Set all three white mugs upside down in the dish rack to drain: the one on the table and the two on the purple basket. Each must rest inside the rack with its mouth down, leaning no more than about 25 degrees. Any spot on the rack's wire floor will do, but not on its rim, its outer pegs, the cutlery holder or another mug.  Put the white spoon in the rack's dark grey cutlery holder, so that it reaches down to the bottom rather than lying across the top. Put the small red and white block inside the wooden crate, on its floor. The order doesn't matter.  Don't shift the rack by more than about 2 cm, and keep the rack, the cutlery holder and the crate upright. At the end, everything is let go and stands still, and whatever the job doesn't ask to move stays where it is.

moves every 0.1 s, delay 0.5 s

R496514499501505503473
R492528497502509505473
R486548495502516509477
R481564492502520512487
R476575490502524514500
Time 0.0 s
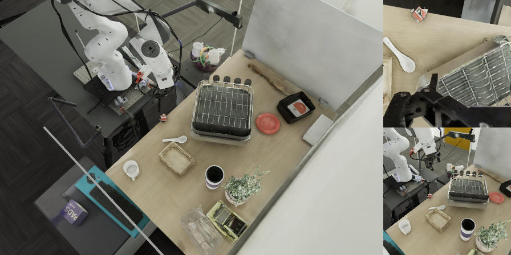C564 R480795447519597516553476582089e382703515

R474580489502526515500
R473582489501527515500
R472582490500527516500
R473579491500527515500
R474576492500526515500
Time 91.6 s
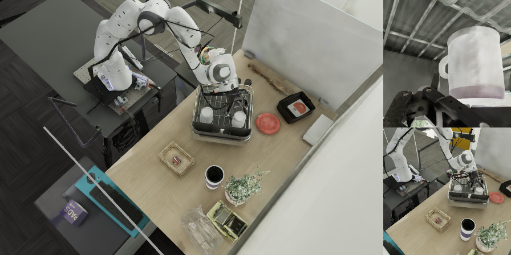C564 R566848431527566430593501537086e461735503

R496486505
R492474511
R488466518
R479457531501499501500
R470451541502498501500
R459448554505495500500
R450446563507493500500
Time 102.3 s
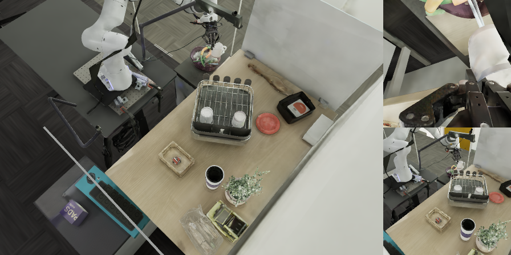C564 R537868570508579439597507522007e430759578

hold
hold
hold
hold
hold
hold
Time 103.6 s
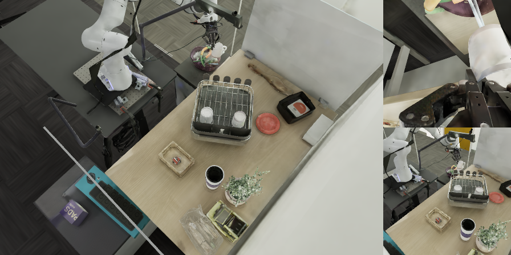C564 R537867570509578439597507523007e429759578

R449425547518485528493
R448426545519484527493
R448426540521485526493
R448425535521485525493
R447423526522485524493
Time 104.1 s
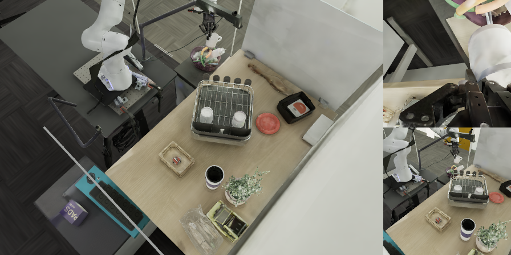C564 R528852581499582443590526535007e427750575

R447421520523485523493
R446420509524486521493
R445420500525487520493
R444423485526488518493
R442427473527490518493
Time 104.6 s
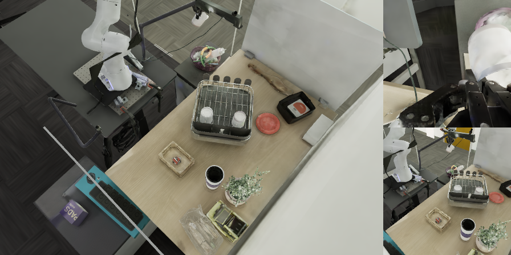C564 R510825597480590460569542559007e425733565

R444437456526493517493
R445446443526496516493
R452463429523501514493
R456477420520505513493
R465495414515510512493
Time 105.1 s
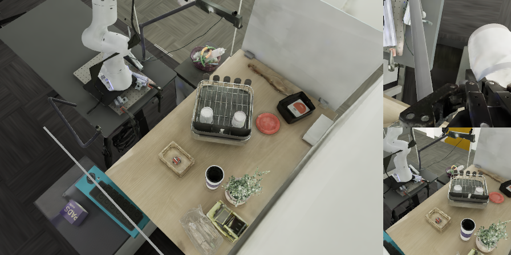C564 R493796601463591481545535582007e421717548

R472509410511514511493
R480523410505518509493
R487533412501521509493
R493541416498524508493
R499546420496526507493
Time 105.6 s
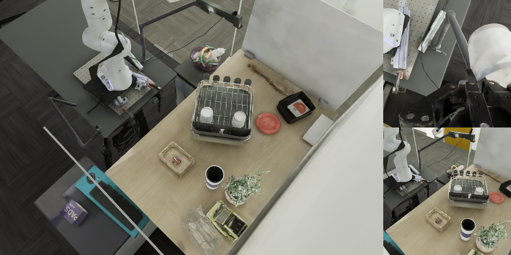C564 R479779580447585505538518591007e413705520

R503551423494527507493
R506553424492528507493
R508555425490528507493
R510557424489529507493
R510559423488529507493
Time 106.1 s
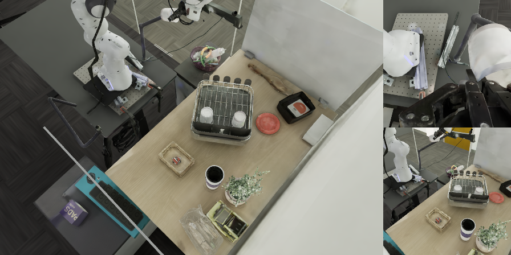C564 R473786547437574525556520580007e406703500

R509561422489529507493
R508560423490530505493
R507561421491530505493
R505560419492529503493
R504559417493529502493
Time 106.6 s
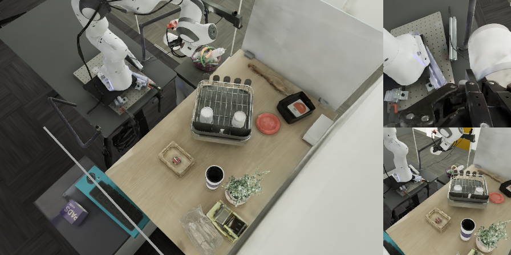C564 R472804518441568543577533555007e408703498

R503559414496527501493
R503557413498526500493
R503559412501525498493
R502560414504523497493
R501559421508521497493
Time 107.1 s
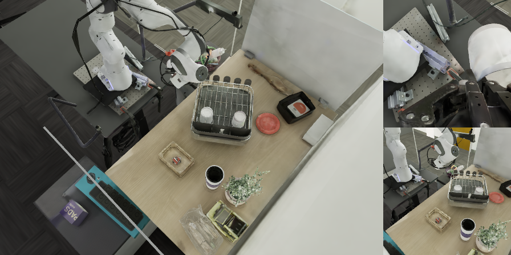C564 R472823491456567559589540521007e423707504

R501556427511518496493
R501549443510513497493
R502543457508509498493
R504532475505505500493
R505524488503502501493
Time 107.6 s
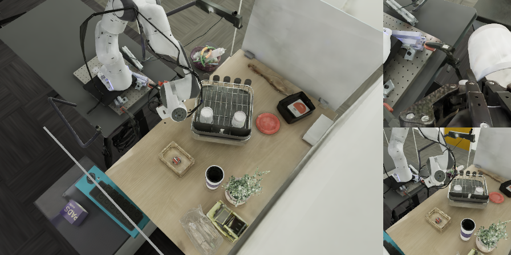C564 R471842461484568572593534489007e446721498

R505515496
R504510499
R503506499
R501503498
R499507495501501501517
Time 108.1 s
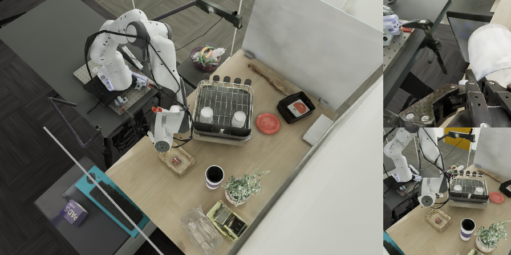C564 R469859443501561579593529476007e456739479

R498512491501501501517
R498511492502502501520
R498510493501502502511
R498507496
R499504498
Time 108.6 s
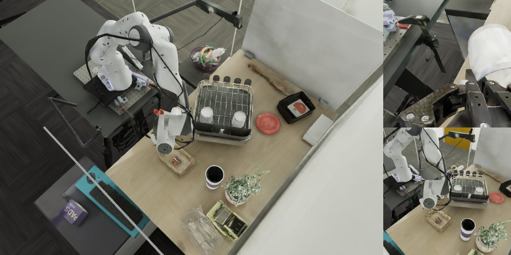C564 R471862442500561579593530478007e458743477

R500502499
R500502498
R499502498
R499501498
R498501498
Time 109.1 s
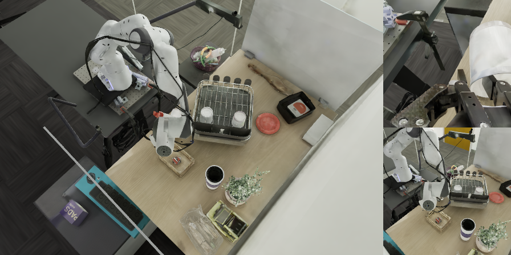C564 R470864441500561580593530477028e458745475

hold
hold
hold
hold
hold
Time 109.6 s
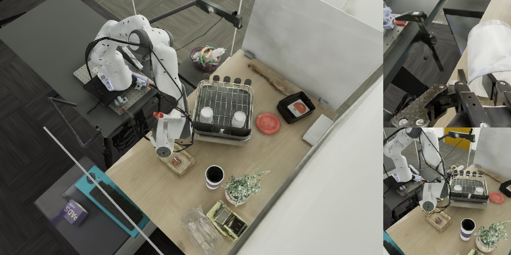C564 R470865440501560580593530476028e458745474

hold
hold
hold
R500498494
R499495487
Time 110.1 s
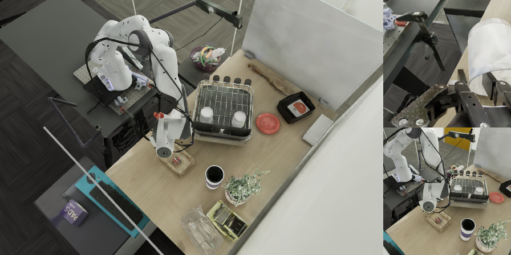C564 R470865440500560580592531476028e458745473

R498489477499497498500
R498483469498495496500
R498472471496486490540
R499462477494478485540
R501452492491466479540
R504446504488457474540
R506451518486451472539
R506457531487448471530
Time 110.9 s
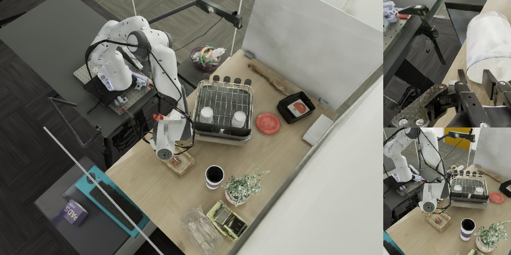C564 R469863434498562578593530479030e456744473

R504469542488446473521
R501479546489445474512
R499488550490445477500
R498494552491444480500
R498498553492444484500
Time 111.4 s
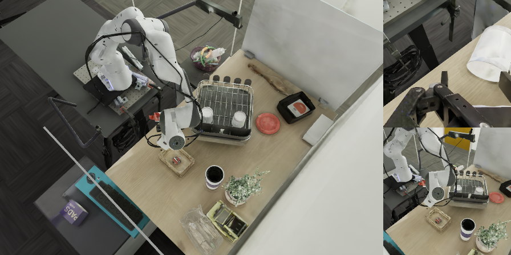C564 R471848428480576562597507523072e451732480

R499500553492443487500
R500503551492443490500
R501505550491444493500
R500507546490445496500
R499509542488447499500
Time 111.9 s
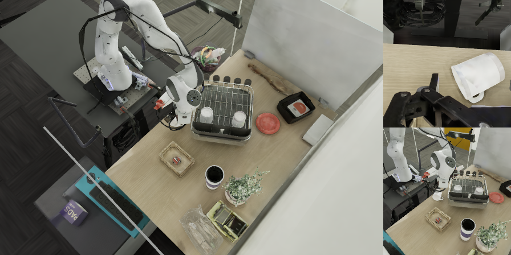C564 R476842439466591525558499581088e435713498

R498513536486449503500
R496517530484451506500
R495521521482452510500
R494525514480453513500
R494529503479455517500
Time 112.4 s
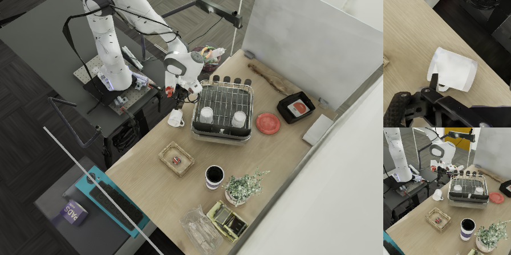C564 R480843454469593482487515598088e417705502

R494533494477457520500
R494533487478464520500
R494531483480470519500
R494522485486481514500
R495513487491490509500
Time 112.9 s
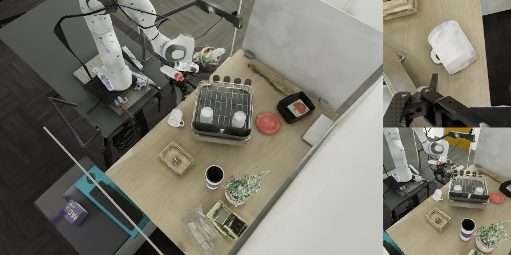C564 R482848463486581443429531563088e416704505

R498505490495497505500
R499500491496499502500
R499499492497500502500
R497499492497500502500
R497499492497501502500
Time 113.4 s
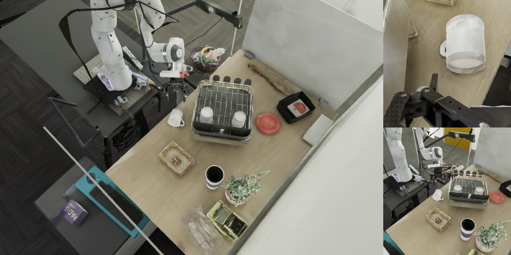C564 R481858462500565424405523520088e429709514

R497498493
R498498494
R499498496
R499498498
hold
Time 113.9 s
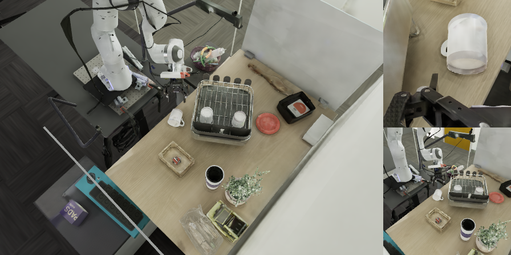C564 R481859461500563423404522517088e431711515

hold
hold
hold
hold
hold
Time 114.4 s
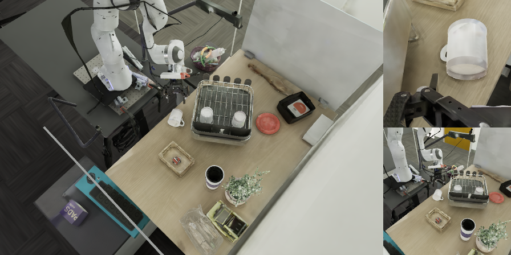C564 R481858459499562421404521517088e432711516

hold
hold
R501505494501502498500
R502511487501504497500
R502518479501505497500
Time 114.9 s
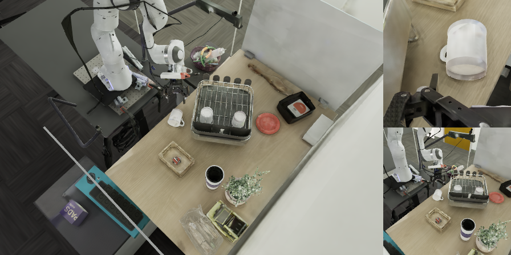C564 R481858459499561421404521517088e432711516

R503525474502506496500
R503529474502505496500
R504530474502503496500
R503528479502501497500
R503525484502500498500
R502520490503500498500
